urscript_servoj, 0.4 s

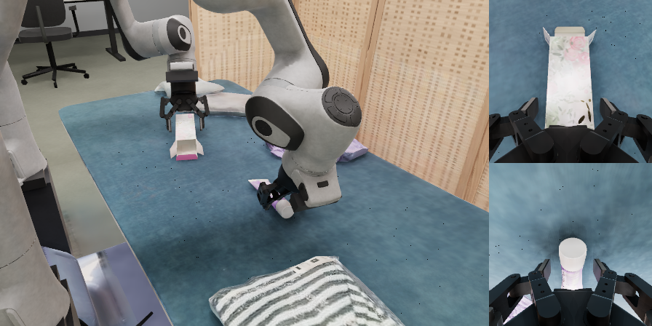R joints 5 27 -6 -129 61 141 -3, 513 -185 26, 4 52 -86, -99 10 1, 60. L joints -3 26 14 -129 -43 128 110, 456 259 29, -18 -48 -86, -94 34 1, 85. Camera 117 -770 517, 40 77 -49, 89 -46 0
servoj([0.0931, 0.4735, -0.1033, -2.2472, 1.0733, 2.4589, -0.0547]) # right
rq_move(76) # right
servoj([-0.0483, 0.4525, 0.2362, -2.2553, -0.7475, 2.2421, 1.9135]) # left
rq_move(0) # left

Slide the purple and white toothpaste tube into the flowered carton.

servoj([0.0955, 0.4744, -0.0992, -2.2507, 1.0725, 2.4803, -0.0483]) # right
rq_move(75) # right
servoj([-0.0507, 0.4497, 0.2350, -2.2646, -0.7455, 2.2597, 1.9076]) # left
